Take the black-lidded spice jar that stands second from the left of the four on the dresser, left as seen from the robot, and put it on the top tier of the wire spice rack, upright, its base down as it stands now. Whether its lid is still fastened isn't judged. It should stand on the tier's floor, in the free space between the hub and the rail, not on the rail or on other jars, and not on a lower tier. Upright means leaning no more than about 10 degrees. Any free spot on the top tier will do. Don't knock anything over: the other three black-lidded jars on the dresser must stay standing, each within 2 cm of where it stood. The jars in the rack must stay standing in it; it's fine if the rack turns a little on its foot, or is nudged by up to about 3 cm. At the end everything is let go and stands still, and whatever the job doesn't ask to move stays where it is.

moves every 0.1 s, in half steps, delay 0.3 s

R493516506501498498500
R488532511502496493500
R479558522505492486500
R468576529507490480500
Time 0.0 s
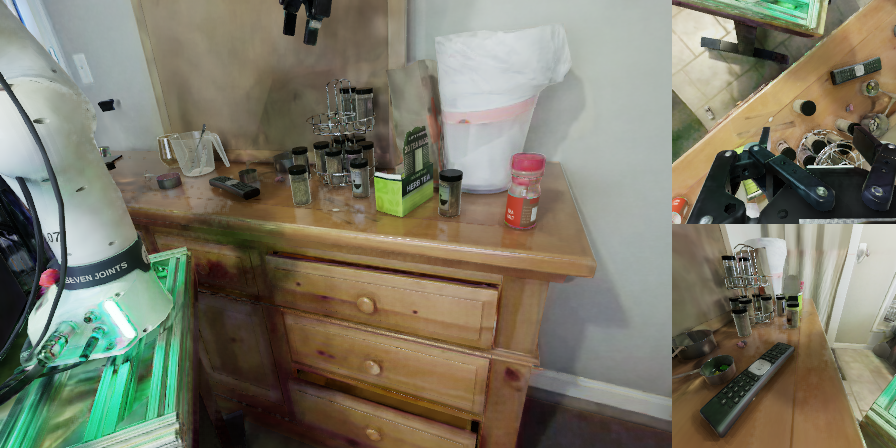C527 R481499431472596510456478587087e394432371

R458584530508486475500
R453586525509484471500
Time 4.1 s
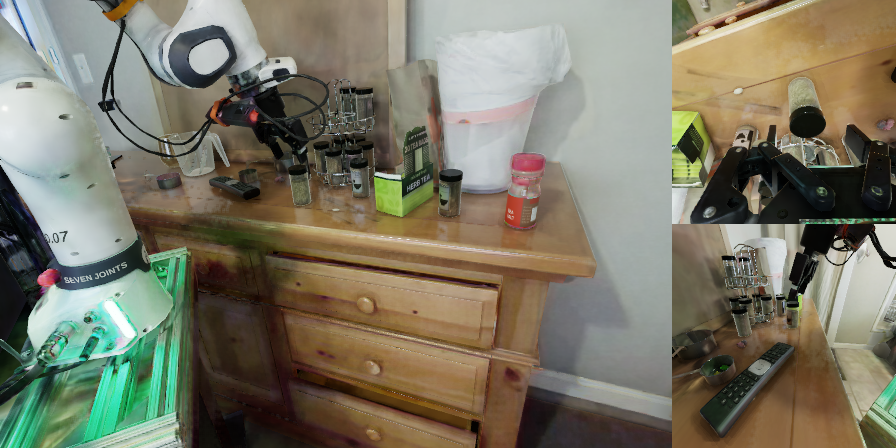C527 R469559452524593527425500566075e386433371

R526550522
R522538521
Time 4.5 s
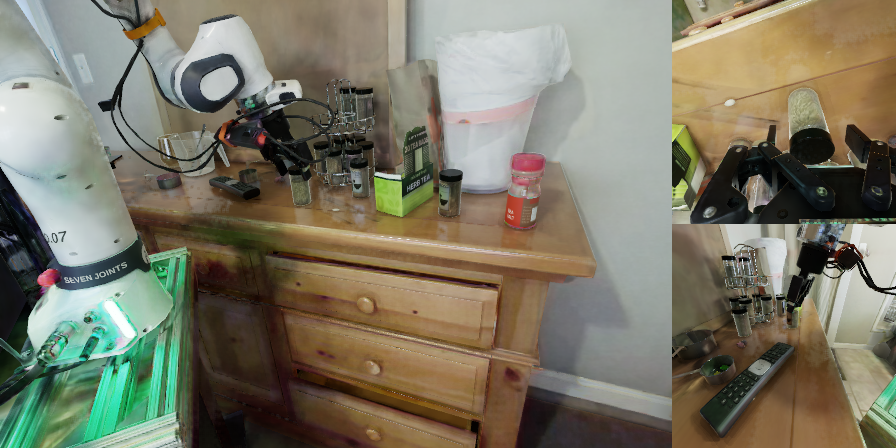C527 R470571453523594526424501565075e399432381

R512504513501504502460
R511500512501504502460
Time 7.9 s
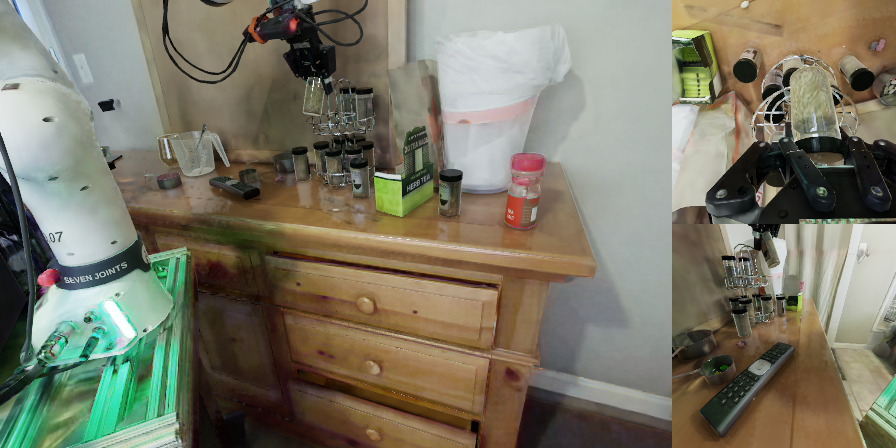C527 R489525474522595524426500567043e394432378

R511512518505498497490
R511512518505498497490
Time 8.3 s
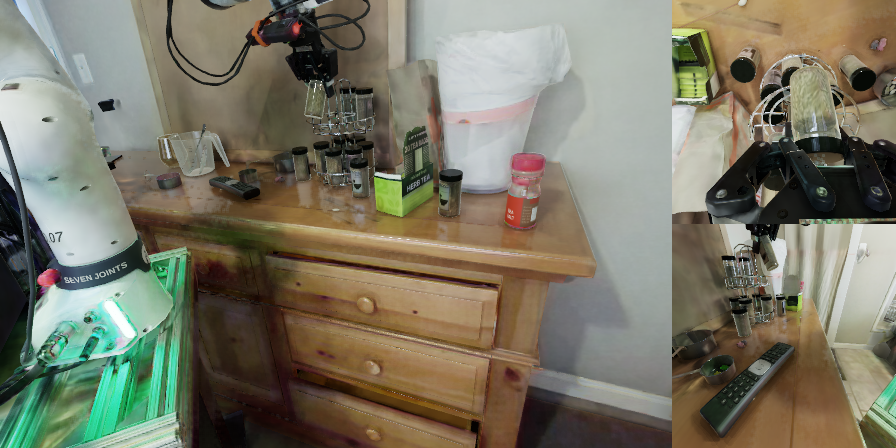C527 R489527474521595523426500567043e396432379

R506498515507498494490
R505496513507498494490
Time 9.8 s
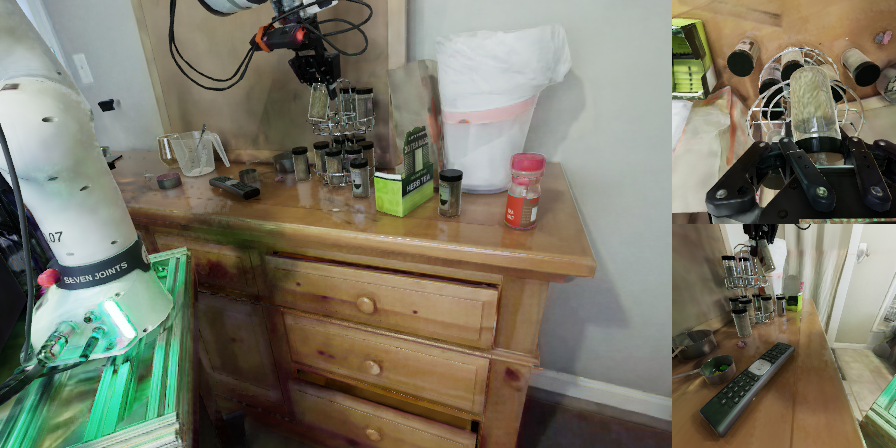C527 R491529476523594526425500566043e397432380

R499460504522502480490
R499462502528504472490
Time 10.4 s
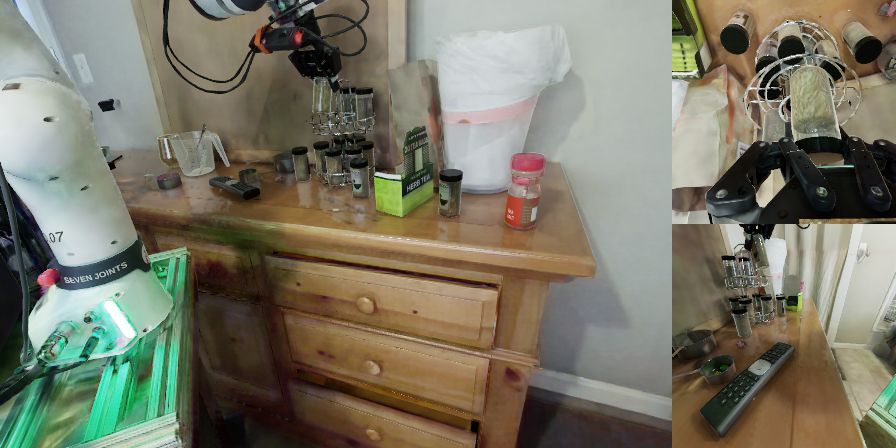C527 R493523481534586539426499567043e393432378

R497510497512502489490
R496512499509502494490
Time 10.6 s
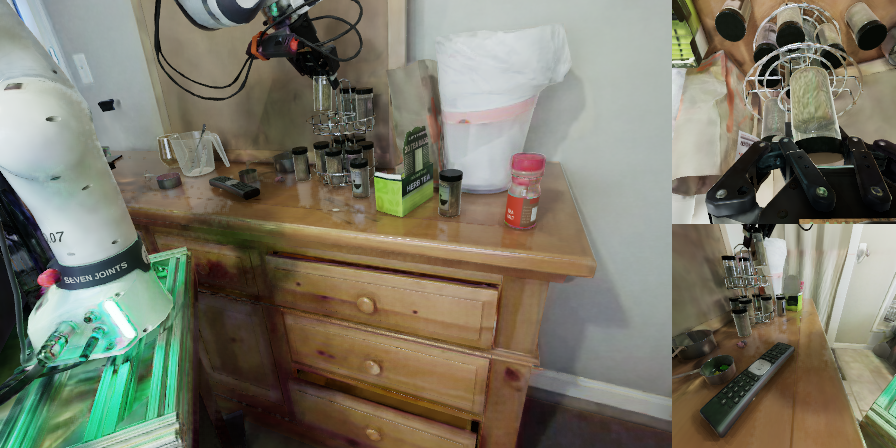C527 R493523481539582543427499568043e392432377

R494514502
R497516503
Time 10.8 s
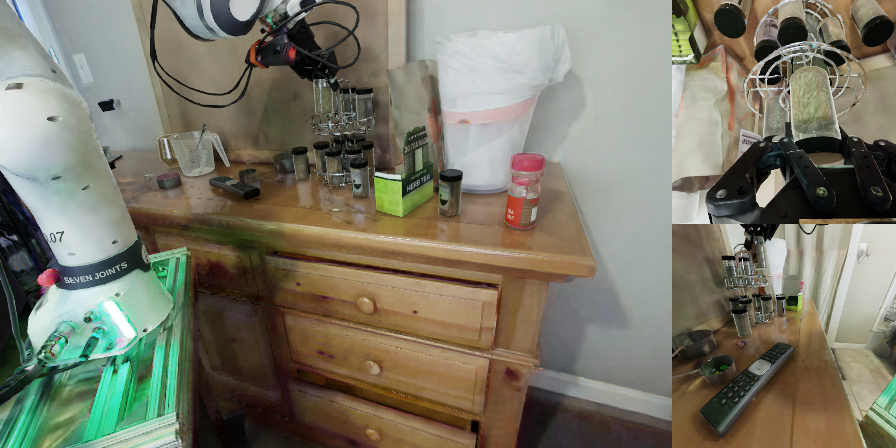C527 R493524480543578546427500568043e392432377

R497512505
R498508507
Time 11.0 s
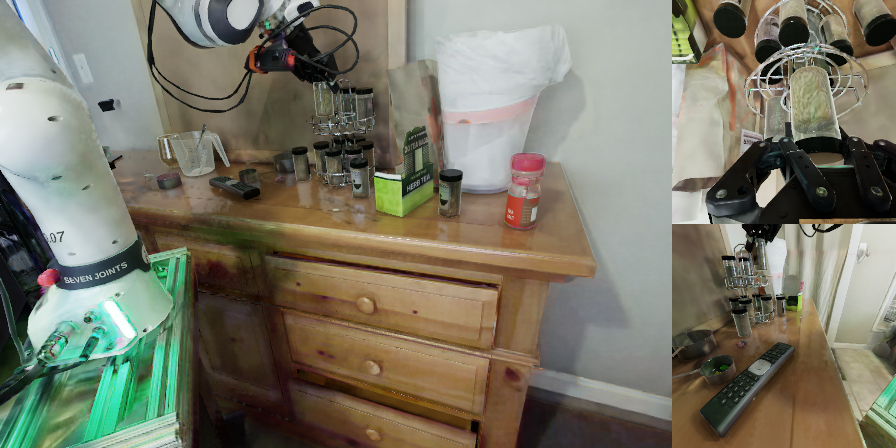C527 R493525480544577547427500569043e392432377

R498504507
R498502507
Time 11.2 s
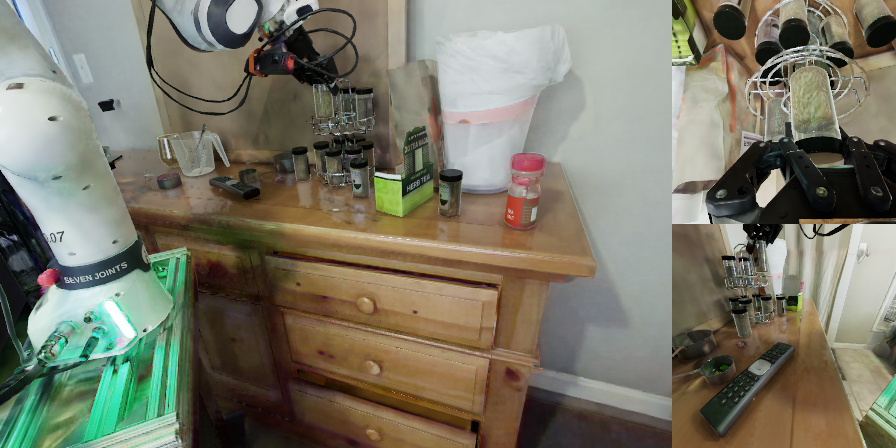C527 R493526479545576547427500569043e392432377

R498500507
R497500505
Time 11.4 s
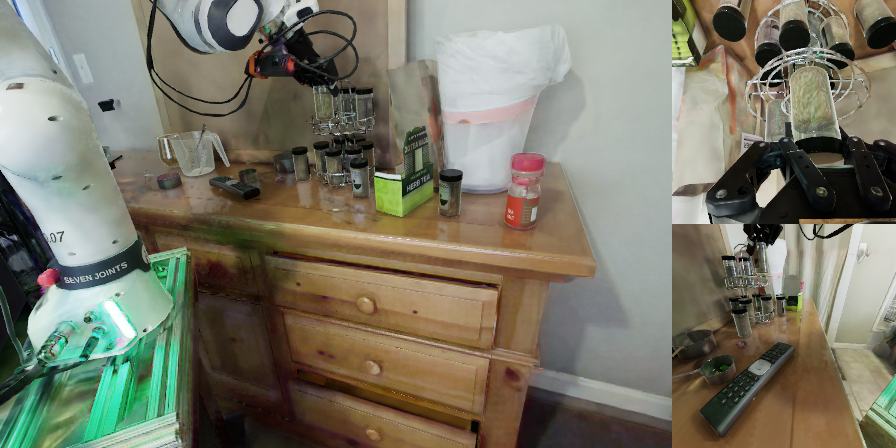C527 R493527479545576547427500569043e393432377

R499500504
hold
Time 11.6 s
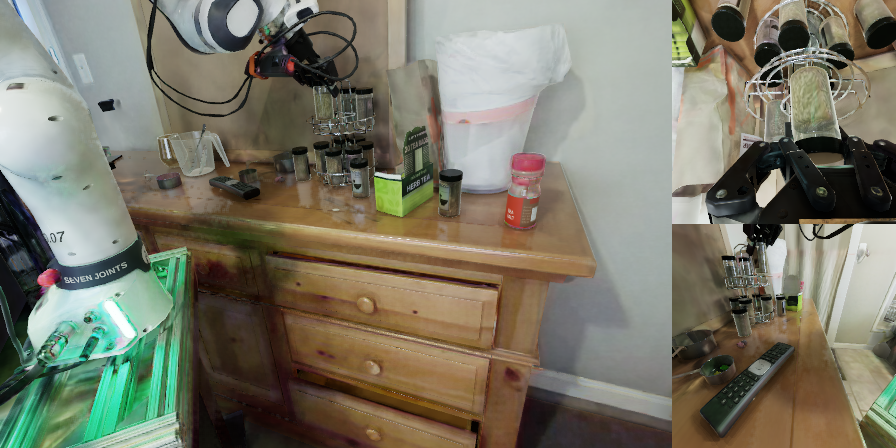C527 R493527480544576547427500569043e393432377

hold
hold
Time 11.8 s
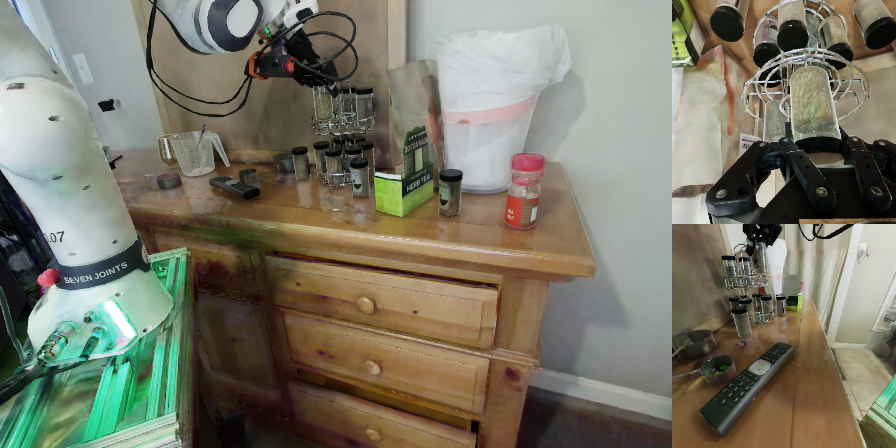C527 R493527480544576547427500569043e393432377

R502502501
R503506503
R503512503
R502516501
R502516499
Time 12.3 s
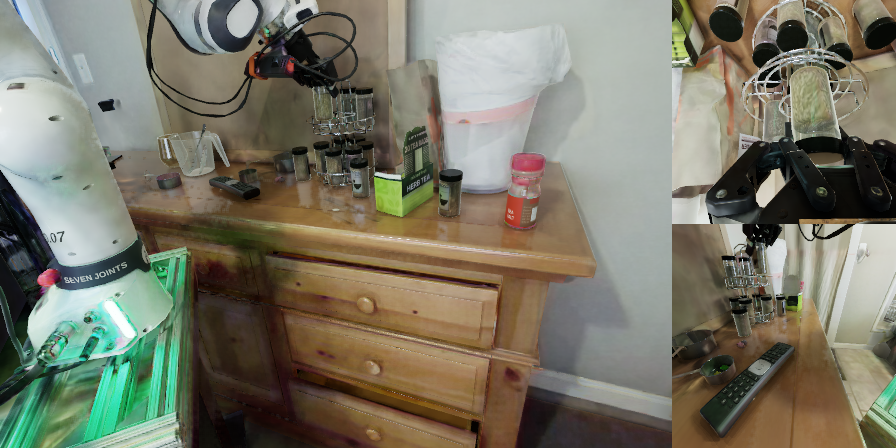C527 R493527480544576548427500569043e393432378

R502518499
R501520498
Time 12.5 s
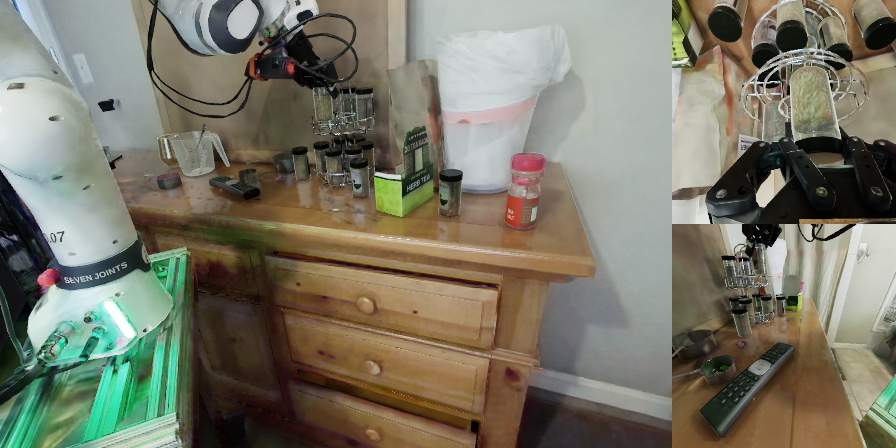C527 R493528480544576548427499568043e394432378

R501518496
R502518493
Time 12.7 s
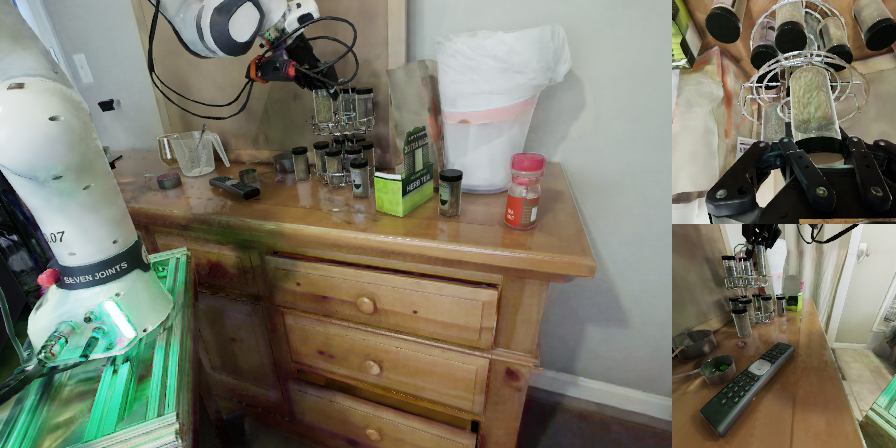C527 R493529481544576548427499568043e395432379

R504520493
R504518491
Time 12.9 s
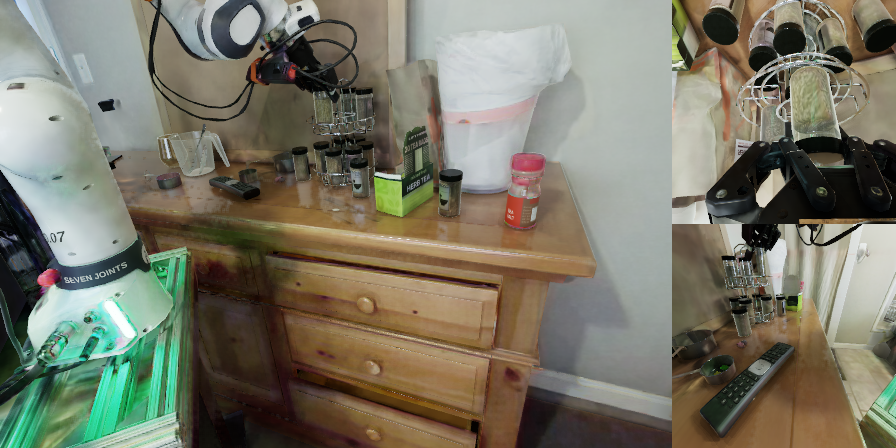C527 R492531481544576548427499568043e396432379

R506520490
R506520490
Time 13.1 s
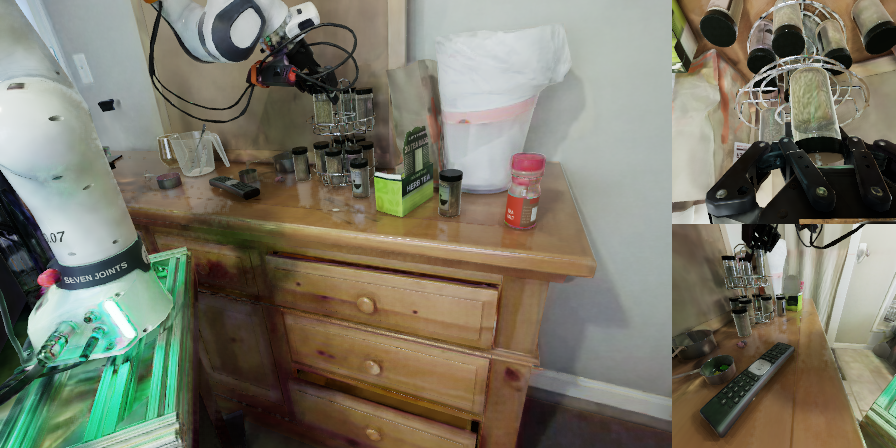C527 R492532481544576548427499568043e396432380

R506518490
R504516491
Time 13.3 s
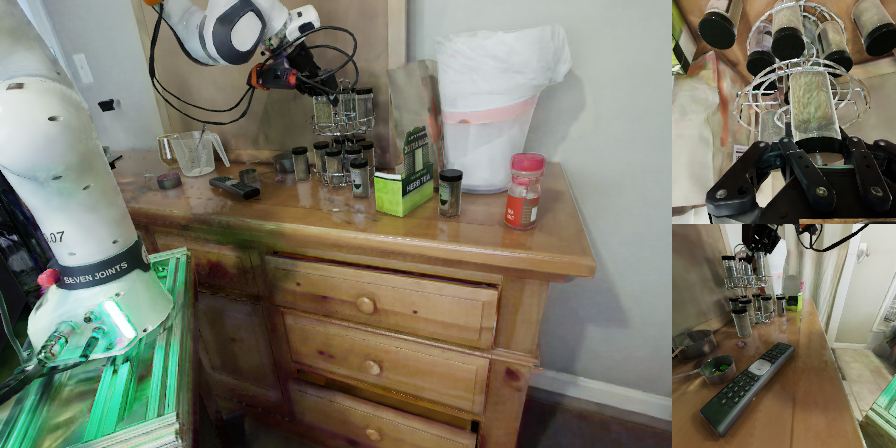C527 R492533481544576548427498568043e397432381

R504512491
R504508491
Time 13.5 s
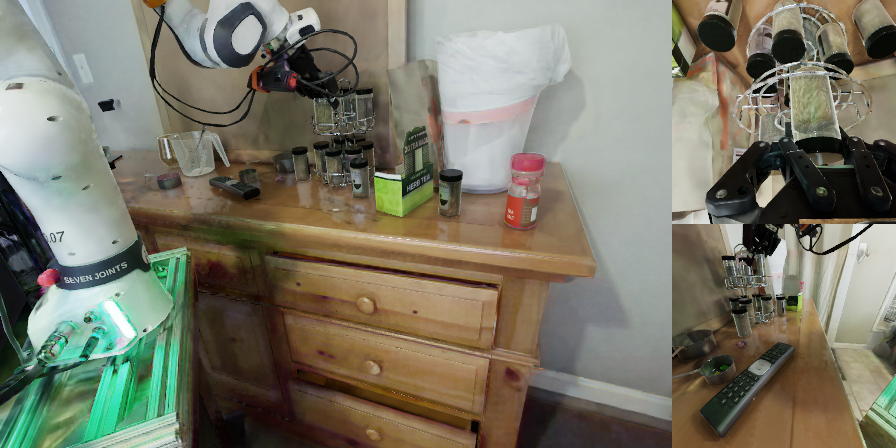C527 R492534481544576548427498568043e398432381

R504506491
R504504491
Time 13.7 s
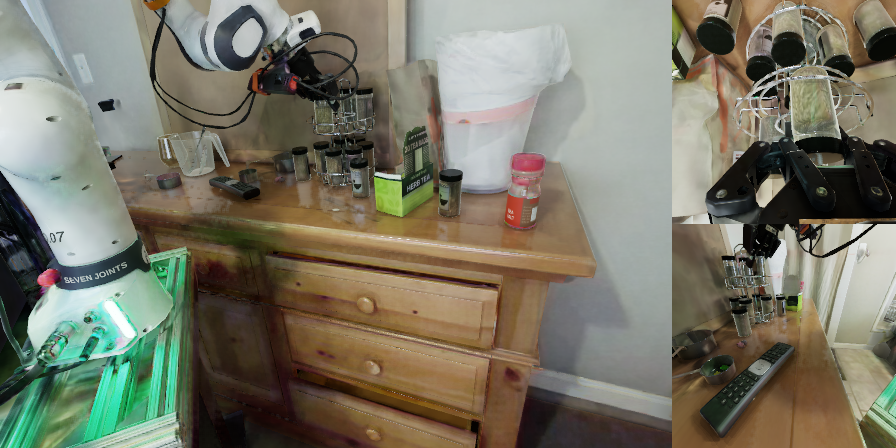C527 R492535481543576548427498569043e399432382

R504504491
R504504491
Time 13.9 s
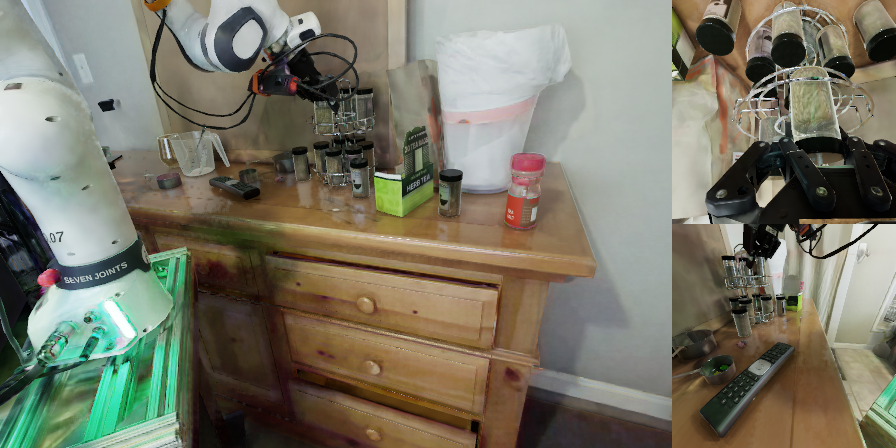C527 R492535481544576548427498569043e399432382

R504504491
R504504491
